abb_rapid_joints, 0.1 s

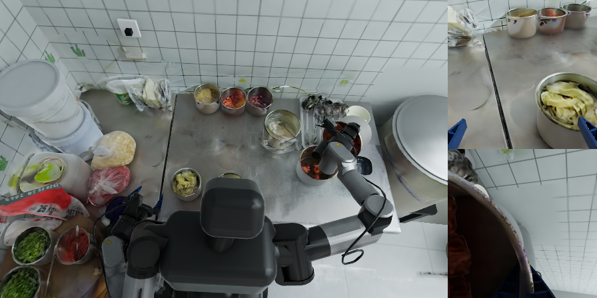R joints -50 -88 55 -95 -10 56 -75, 553 -570 326, 76 -57 -33, 21 -27 94, 5. L joints 53 14 26 -133 -69 -42 -8, 239 319 203, 92 -26 -30, -28 -96 -2, 101. Camera -102 -18 1311, 46 2 -89, 5 -100 0
T_ROB_R: MoveAbsJ [-49.5,-88.4,55.5,-95.3,-10.4,55.7,-75.4], vmax, fine, tool0;
T_ROB_R: g_MoveTo 4.8;
T_ROB_L: MoveAbsJ [53.4,13.5,26.5,-133.2,-69.0,-42.3,-7.7], vmax, fine, tool0;
T_ROB_L: g_MoveTo 101.0;

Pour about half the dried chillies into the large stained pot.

T_ROB_R: MoveAbsJ [-44.2,-86.5,57.5,-103.3,7.1,67.4,-66.2], vmax, fine, tool0;
T_ROB_R: g_MoveTo 0.0;
